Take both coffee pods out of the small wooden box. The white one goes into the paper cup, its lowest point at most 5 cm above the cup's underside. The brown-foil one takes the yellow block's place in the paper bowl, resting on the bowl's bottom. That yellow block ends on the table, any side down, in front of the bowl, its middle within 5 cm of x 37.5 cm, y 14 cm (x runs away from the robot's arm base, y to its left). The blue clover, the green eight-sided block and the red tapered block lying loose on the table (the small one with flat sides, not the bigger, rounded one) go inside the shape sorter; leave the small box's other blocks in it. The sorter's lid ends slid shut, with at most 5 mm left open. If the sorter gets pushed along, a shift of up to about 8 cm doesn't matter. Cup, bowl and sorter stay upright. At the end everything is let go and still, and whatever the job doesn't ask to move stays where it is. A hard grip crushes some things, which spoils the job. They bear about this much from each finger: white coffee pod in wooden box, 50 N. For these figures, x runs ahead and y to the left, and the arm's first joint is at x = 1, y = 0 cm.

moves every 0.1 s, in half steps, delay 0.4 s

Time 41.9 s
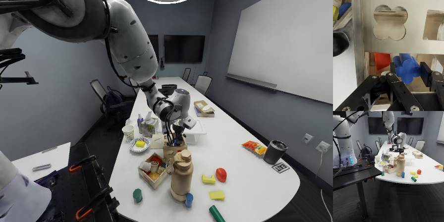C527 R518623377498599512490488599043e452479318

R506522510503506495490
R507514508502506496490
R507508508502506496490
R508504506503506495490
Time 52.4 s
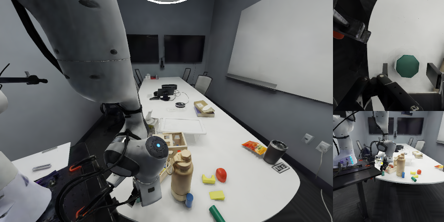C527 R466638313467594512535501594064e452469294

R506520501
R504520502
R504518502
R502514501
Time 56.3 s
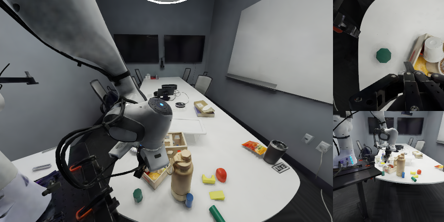C527 R473612322472595511526497596000e432452296

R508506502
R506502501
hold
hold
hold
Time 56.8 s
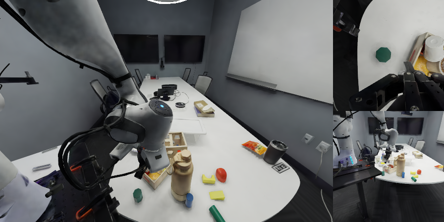C527 R473614322472595511526497596000e433452296

hold
hold
R493526487499502502540
R488554478498504504540
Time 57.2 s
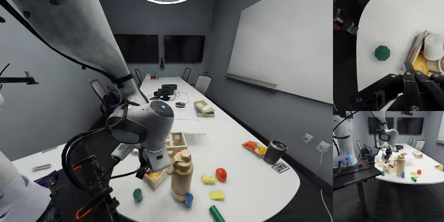C527 R474614322472595511526497596000e434453296

R488556478498504504540
R486574475500504504540
R486582475501506503540
R491578478501506503530
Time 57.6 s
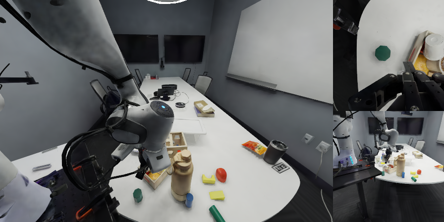C527 R474616321472595510527497596013e436454297

R492578480503508504520
R494572486503508504511
R496564491503508504500
R496556496503508504500
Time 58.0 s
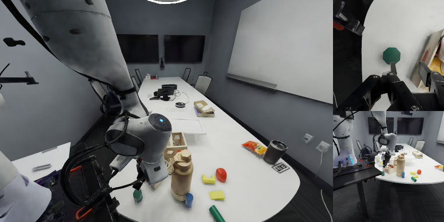C527 R471626316471595509527500596051e443460297

R498540499504506502500
R498532504504506502500
R498526504504506502500
R497524505504506502500
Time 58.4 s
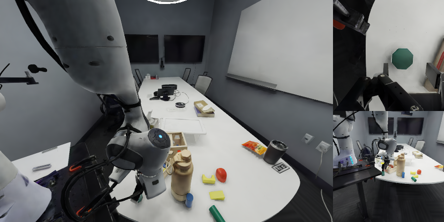C527 R469635313469595509529501596062e450466297

R497524505504506502500
R496524507504508502500
R496524507504508502500
R496520507504506502500
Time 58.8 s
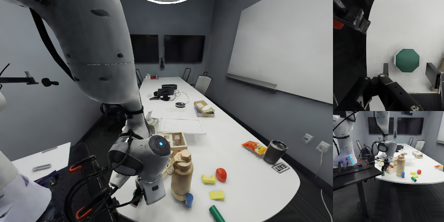C527 R469640313468595509530501595062e453470297

R498514508504506500500
R500508509504506500500
R500504509504506500500
R499502511504504500500
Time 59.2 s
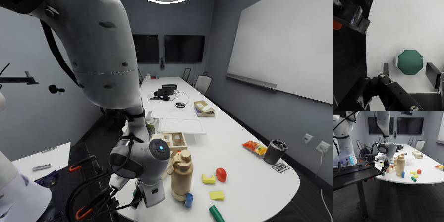C527 R468643312468594509531502595062e455473297

R499502511504504500500
R500502509
R500502504
hold
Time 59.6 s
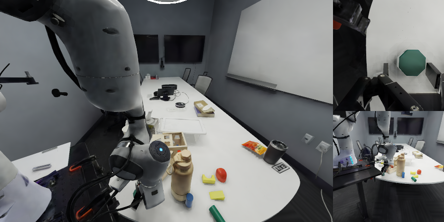C527 R468643312468594509532502595062e456474297

hold
hold
hold
hold
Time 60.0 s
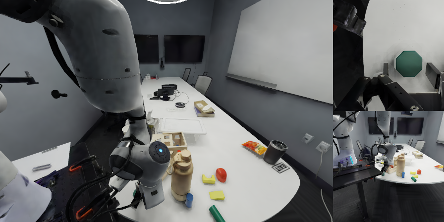C527 R468644313468594511534500594062e456474296

R500498500500500500460
R500498500500500500460
R500498500500500500460
R500498500500500500460
R500498500500500500462
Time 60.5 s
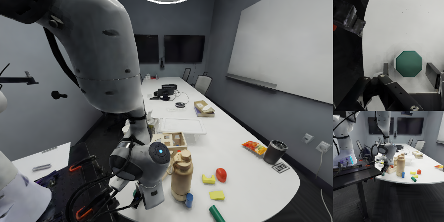C527 R468644313468594511534500594058e456474296

R500498500500500500462
R512460495500500500462
R525420490
R528378498499494497490
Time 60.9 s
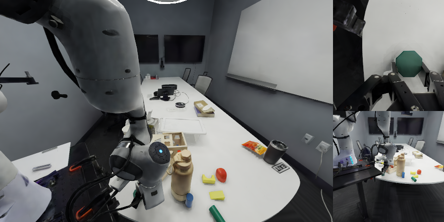C527 R468644313468594511534500594038e456474296

R519344507498488495490
R509332536496482494490
R495336563495482493490
R490348582492484494490
